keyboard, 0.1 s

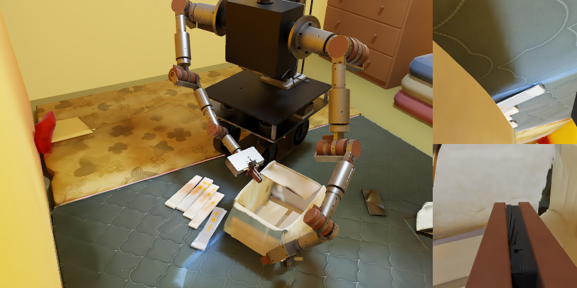R 178 989 1186, 54 30 -79, -82 0 -57, 0. L 201 1092 867, -54 79 28, -75 -31 -58, 72. Camera 1210, 0 56 83, 100 0 0

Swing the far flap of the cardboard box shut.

R> r1 L> a1 f1 s3 q1
